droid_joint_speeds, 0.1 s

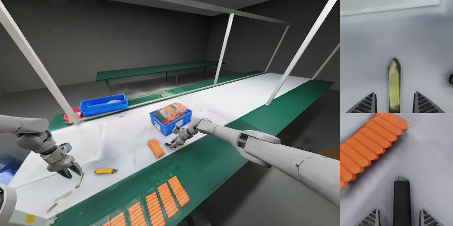R joints 1 -20 -71 -55 23 -25 43, 602 34 24, 16 55 -82, 96 -29 -1, 47. L joints -51 69 154 -54 -110 54 -17, 332 642 66, -5 -2 -100, 35 -94 0, 45. Base. Camera 54 24 733, 83 3 -56, 2 -100 -2

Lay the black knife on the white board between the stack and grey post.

[0.00, 0.06, -0.01, 0.13, -0.02, 0.08, 0.00, 0.61, 0.00, 0.00, 0.00, 0.00, 0.00, 0.00, 0.00, 0.62, 0.000, 0.000, 0.00]
